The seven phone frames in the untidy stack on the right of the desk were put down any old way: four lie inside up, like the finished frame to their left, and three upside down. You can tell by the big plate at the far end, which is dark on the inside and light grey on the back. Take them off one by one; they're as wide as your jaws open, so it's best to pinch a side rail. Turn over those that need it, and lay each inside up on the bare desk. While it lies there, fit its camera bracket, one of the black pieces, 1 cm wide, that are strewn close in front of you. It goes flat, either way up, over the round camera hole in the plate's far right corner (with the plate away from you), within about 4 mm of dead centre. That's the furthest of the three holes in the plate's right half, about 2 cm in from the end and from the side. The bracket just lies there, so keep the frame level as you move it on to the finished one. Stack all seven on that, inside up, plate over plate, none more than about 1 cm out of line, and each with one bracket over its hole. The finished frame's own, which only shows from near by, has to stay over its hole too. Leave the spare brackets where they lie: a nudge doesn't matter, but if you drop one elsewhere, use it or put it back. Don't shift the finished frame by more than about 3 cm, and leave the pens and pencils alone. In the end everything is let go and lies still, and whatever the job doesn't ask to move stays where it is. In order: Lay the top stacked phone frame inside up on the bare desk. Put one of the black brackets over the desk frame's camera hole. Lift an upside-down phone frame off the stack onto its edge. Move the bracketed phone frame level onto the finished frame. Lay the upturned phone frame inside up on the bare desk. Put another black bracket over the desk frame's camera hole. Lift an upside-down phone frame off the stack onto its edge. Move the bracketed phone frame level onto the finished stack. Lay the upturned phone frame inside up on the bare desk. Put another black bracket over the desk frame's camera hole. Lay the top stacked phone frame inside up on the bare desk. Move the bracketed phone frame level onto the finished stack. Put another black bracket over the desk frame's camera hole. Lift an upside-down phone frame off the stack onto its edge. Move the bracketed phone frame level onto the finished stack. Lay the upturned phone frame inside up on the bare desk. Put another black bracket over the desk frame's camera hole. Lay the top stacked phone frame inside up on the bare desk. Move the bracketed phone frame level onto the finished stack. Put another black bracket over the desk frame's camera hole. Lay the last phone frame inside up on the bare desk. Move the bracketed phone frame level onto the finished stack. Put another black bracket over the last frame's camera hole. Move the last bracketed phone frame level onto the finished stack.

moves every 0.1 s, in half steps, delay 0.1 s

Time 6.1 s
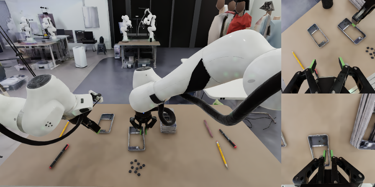C527 R502637412501600501600499502016e572524326 L442619398519587545585509447081e394505279

R467492379500536500500
R469502379501540502500
R474506379501542502500
R469504379499542503500
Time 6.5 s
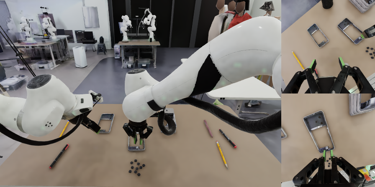C527 R494635385501600500596499471016e573516313 L442619398519587545585509447081e394505279

R470502385501538502500
R473502392500536500500
R480504422500528500500
R485502443498520501500
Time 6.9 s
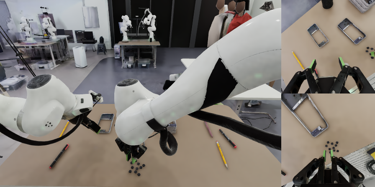C527 R489635366501600500586499449016e574512305 L442619398519587545585509447081e394505279

R494500470499512503500
R495500478501506502500
R500500489
R500500496
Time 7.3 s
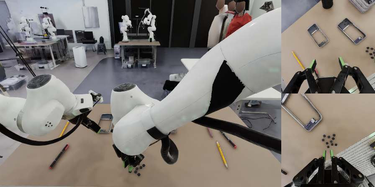C527 R487635359500600500582500442016e574511302 L442619398519587545585509447081e394505279

hold
hold
R500514500
R498530501
R497538499
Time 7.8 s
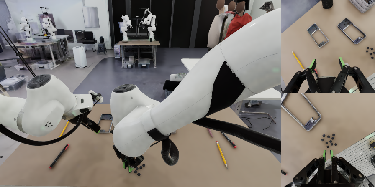C527 R487638359500600500582500442016e573512303 L442619398519587545585509447081e394505279

R496530502
R498516501
R500512500
R500512500
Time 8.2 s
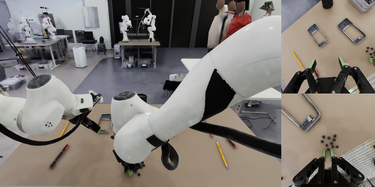C527 R487642359500600500582500442016e572513305 L442619398519587545585509447081e394505279

R500510500
R500506500
R500504500
R500504500500500500484
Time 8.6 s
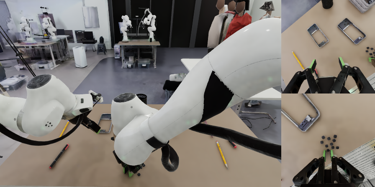C527 R487643359500600500582500442016e571513306 L442619398519587545585509447081e394505279

R500504500500500500484
R500504500499500498486
R502504499499500498491
R502484499499500498491
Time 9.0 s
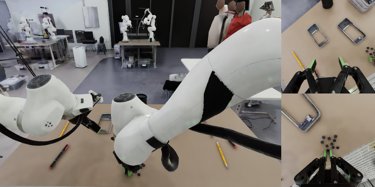C527 R487643359500600500582500442009e571513305 L442619398519587545585509447081e394505279

R502464499500500500491
R500448500
R499448498
R498468496
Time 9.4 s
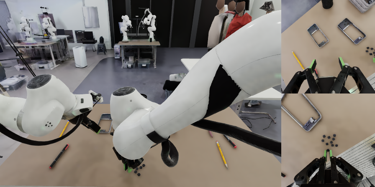C527 R487637359500600501581500442009e573512303 L442619398519587545585509447081e394505279

R499480498
R499488498
R499492498
R499494498
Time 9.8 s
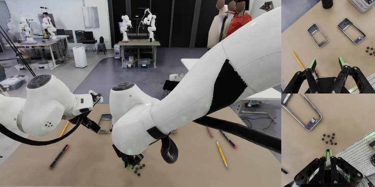C527 R487634359500600500581500442009e574511302 L442619398519587545585509447081e394505279

R499494498
R499494498
R497494499
R500496500
hold
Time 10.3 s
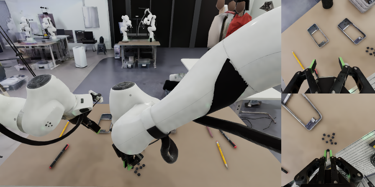C527 R487633359500600500582500442009e574511301 L442619398519587545585509447081e394505279

hold
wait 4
R503500523
R508500544
R514502585
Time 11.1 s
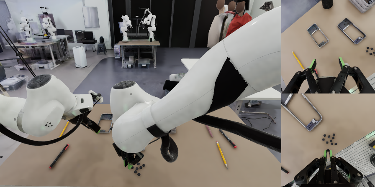C527 R487633361500600500581500442009e574511303 L442619398519587545585509447081e394505279

R513504605
R515504619
R516502621
R516502623
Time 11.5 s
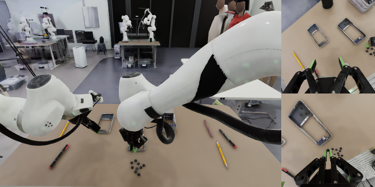C527 R491633383499600500581500442009e572516312 L442619398519587545585509447081e394505279

R517502625
R515502615
R513502605
R509500579
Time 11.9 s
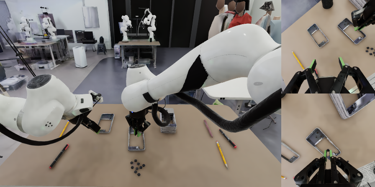C527 R495634407499600500581500442009e569523323 L442619398519587545585509447081e394505279

R506502560
R501502534
R501500523
R502500510
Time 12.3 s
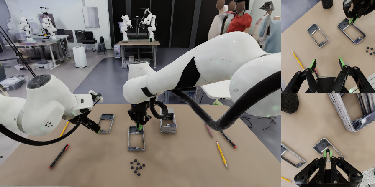C527 R496634418500600500581500442009e568529329 L442619398519587545585509447081e394505279

R502502504
R501504502
hold
hold
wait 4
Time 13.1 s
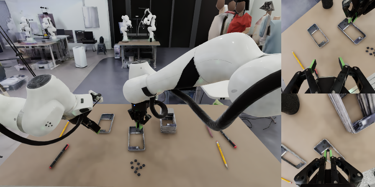C527 R497634419500600500582500442009e567530330 L442619398519587545585509447081e394505279

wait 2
R497514519
R496526536
R497538534
R499534518
R499520503
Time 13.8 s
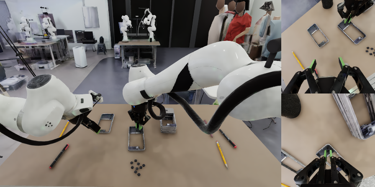C527 R496641424500600500581500442009e565535334 L442619398519587545585509447081e394505279

R499512503
R500508500
R500506500
R500502500500500500514
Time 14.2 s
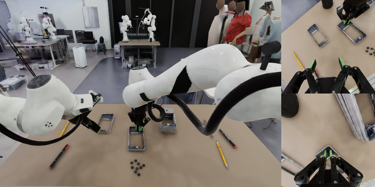C527 R496642424500600500582500442009e565536334 L442619398519587545585509447081e394505279

R500502500500500500505
R500502500500500500505
hold
R502480499 L515506505494494500460
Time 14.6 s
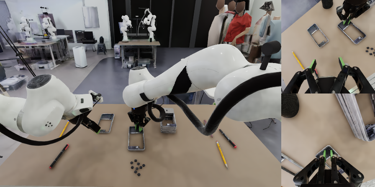C527 R496642424500600500582500442014e565535334 L442619398519587545585509447081e395505280

R502460499 L532512510489486500460
R504420500500498500500 L559520521482478503460
R506400500 L572526527477470503460
R540424518502480499500 L582530531471466503460
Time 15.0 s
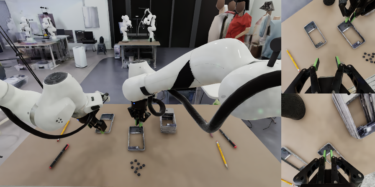C527 R496632425500600501582500443014e566533333 L450622400513591538590504458056e399506286

R574460538504462498500 L585530532471466503466
R598496554506458498500 L585532532471466503474
R593500552508458499500 L585530532471464503483
R578496541508460499500 L581528529474468504492
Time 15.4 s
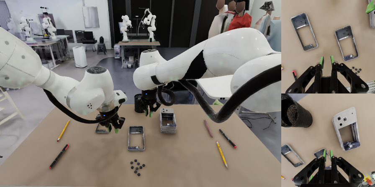C527 R512624434501600504594500466014e572529332 L467629406505598520598499482022e407510305

R572498537506464500500 L574524528476470504500
R553498528504474498500 L554516521482478503500
R536498520503482501500 L538510514486484502500
R518498508503488501500 L523504508492490501500
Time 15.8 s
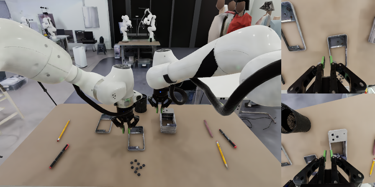C527 R526624442501600509599500489014e578527333 L481634411500600504600500503018e414519321

R515498505501492502500 L517504504496494500500
R506498500 L507502501
hold
hold
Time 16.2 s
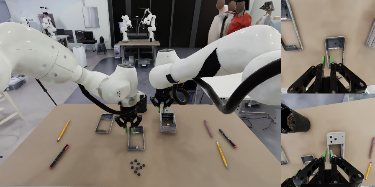C527 R528624443500600510600500493014e579527333 L483635411500600502600500505018e415521323

hold
hold
hold
hold
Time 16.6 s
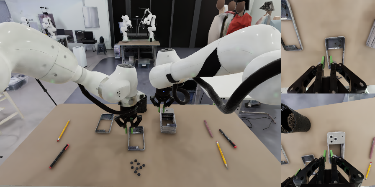C527 R528624443500600510600501493014e579527333 L483635411500600502600500505018e415521324

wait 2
R502518504496498500500 L499516503
R502536506493496499500 L498534505500502500500
R502542510493496499500 L500540506
R498532510 L500532506
R497512503 L502512504
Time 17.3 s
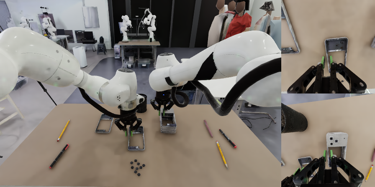C527 R528631443501600505600500495014e578530336 L483641412500600501600500504018e416522326

R499508503 L499508503
R499506503500500500486 L501508502500500500482
R499506503502500499486 L501506502500500500482
R499502503502500499488 L502502504502500499484
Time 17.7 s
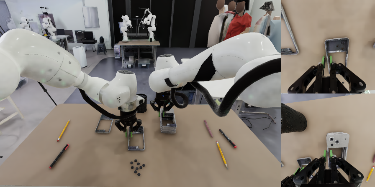C527 R528632443500600505600500495005e578531337 L483642412500600501600500504007e416523326

R501502502502500499495 L502500504502500499493
R501484502 L501486502500500500495
R501468502 L500468500500500500495
R501458502 L500458500500500500495
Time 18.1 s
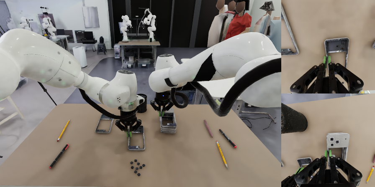C527 R528629444500600506600500495005e578530336 L483639412500600502600500504005e416522326

R500464500 L501462497
R498480501 L499480498
R500486500 L500486500
R500492500 L499492498
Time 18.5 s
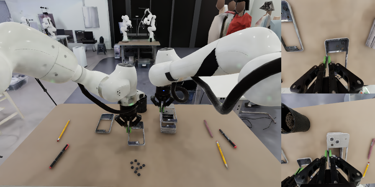C527 R528624444501600506600500495005e579529335 L483634412500600502600500504005e415521324

L502496499
hold
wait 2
R486486493499500509495 L485500517
R472472484499500518495 L469500535500502500495
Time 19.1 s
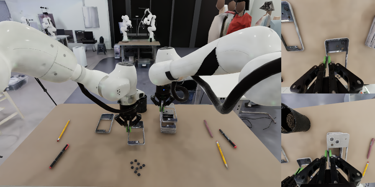C527 R528623443500600506600500495005e579528334 L483633412500600502600500504005e415521324

R452446468500498532495 L441500561498504501495
R444434458501498539495 L427500576
R440432455500498541495 L424500583498504501495
R441436457500498541495 L427500580499506503495
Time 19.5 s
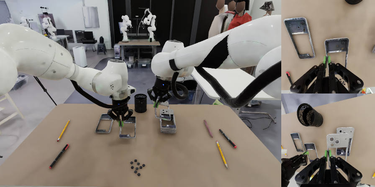C527 R517611438477597505597523496005e583522328 L470633425500600501600500502005e412523328

R453454470500498532495 L448500558
R470468475500500522495 L462500544
R480482484501500513495 L479500524
R487486490501500508495 L485500517
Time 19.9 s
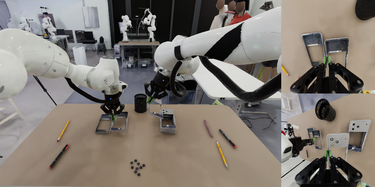C527 R508602432458590505590543497005e586517323 L459633437499600501600501500005e410527334

R498494494 L495500509
L499498503
L500500500
hold
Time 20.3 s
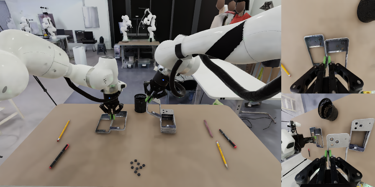C527 R507601431455589505589545497005e586517322 L458633438499600501600501500005e410528335

hold
hold
R497496497500498511495 L478500505
R491492495500498520495 L456498509500502500495
R488486492500498532495 L422498515
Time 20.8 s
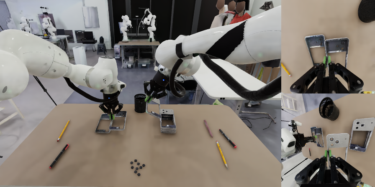C527 R506600431451587505587549497005e587516321 L455633439498600501600502500005e409528335

R482480488501498539495 L409498516
R477476486499498546495 L424510514500500500495
R479476485500498548495 L446520510
R477474486501498549495 L480526504
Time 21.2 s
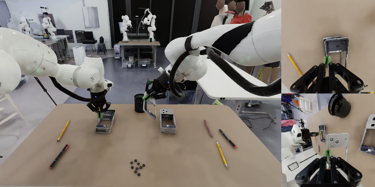C527 R503596428429570504570572498005e591515320 L439634442498600500600502499005e405527334

R478474483500498548495 L493526503
R477472486500498548495 L501518502
R478474488501498549495 L501514502
R478476489501498549495 L499508503
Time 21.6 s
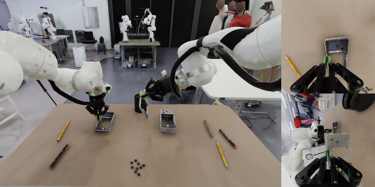C527 R498590425409541503541591499005e594515321 L437639442498600500600502499005e404528336

R479476487500496548495 L500506500
R481476491500498541495 L500504500500502500514
R484480492501498534495 L500502500500502500513
R490488496501500523495 L501500502500500500512
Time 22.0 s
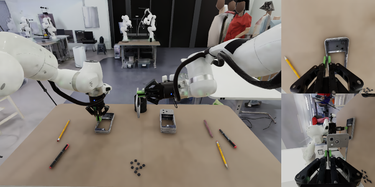C527 R494585423400508501508600499005e597518326 L437640442498600500600502498013e404528336

R492490497500498515495
R496494500499500509495 L501478502
R497494499 L500456500
L516432491500500485500
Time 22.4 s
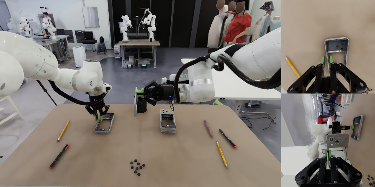C527 R493584422400501501501600499005e598520328 L437636443498600501600502499018e403527335

L532426484499500472500
L543450478498500460500
L547470476498500453500
L555482475501500450500
